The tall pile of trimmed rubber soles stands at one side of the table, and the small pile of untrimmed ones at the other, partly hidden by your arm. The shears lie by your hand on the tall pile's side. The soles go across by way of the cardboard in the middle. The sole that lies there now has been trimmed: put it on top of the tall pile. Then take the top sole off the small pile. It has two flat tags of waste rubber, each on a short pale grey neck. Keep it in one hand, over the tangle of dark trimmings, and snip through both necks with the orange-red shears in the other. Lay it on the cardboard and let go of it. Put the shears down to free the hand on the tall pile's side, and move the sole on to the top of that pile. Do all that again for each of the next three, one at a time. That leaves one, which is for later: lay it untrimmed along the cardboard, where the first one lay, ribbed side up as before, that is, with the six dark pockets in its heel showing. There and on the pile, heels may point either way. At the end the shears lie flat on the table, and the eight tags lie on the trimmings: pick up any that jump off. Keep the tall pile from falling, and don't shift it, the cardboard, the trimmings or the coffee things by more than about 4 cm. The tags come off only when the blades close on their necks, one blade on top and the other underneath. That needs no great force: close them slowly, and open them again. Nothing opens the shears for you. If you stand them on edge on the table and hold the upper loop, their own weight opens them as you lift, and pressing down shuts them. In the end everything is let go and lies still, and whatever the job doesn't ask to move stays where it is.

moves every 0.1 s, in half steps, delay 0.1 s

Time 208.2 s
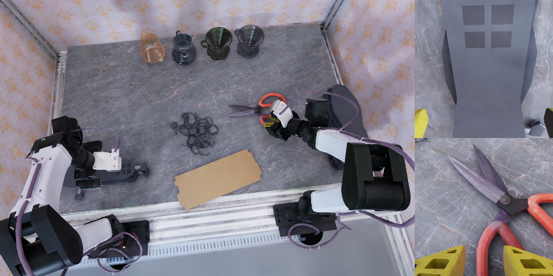C572 R550712336438564546558498581028 L406705291499600501511501401092

R500538503496504501500 L496536508
R500532500496504501500 L498530507503498500500
R500522503496504501500 L498524504500498500500
R500518503496504501500 L498518501
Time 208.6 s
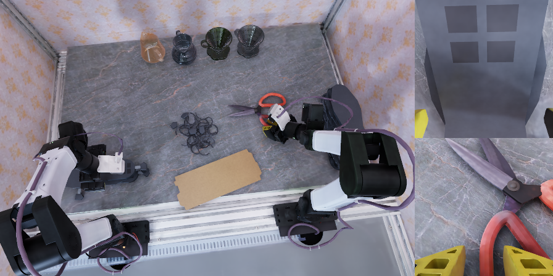C572 R550717335439565545558499581028 L406711290499600500511500401092

R500514503494504502500 L498510501
R501514502494504502500 L500506500
R500514500494504502500
R500514500494504502500
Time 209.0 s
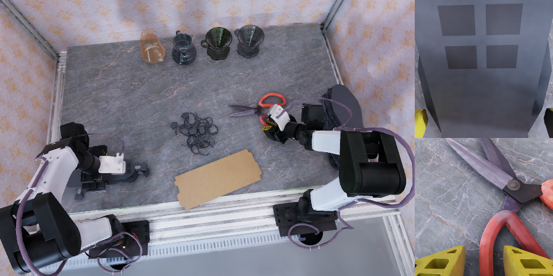C572 R550718336439565545558498581028 L406713290499600500511500401092

R500510500494504502472
R500506500497502503472
R500506497496502501489
R502508496496502501490
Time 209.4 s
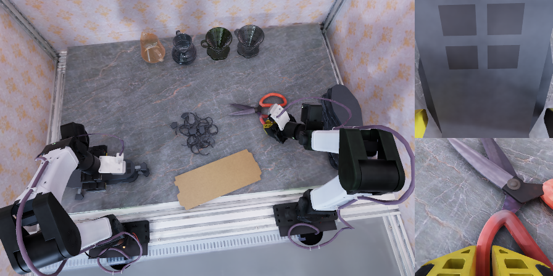C572 R550718336439564546559499581010 L406713290499600501511501401092

R502508496496502501490
R502506496
R501510489492500499490 L500500500499500498460
R502514483487500500490 L500500500499500498460
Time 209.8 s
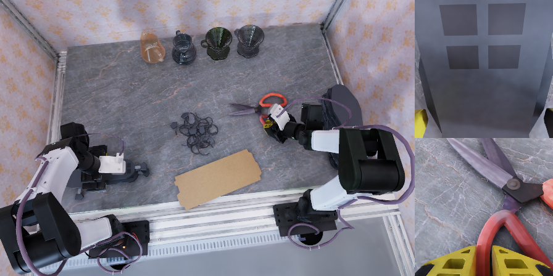C572 R550718336439564546560499580010 L406713290499600501511501401083

R499510474484500500490 L502500493496500498460
R500504466479500499490 L504498486493500498460
R501478473482500500490 L506488479489500496460
R501454479484500500490 L508478472486500496460
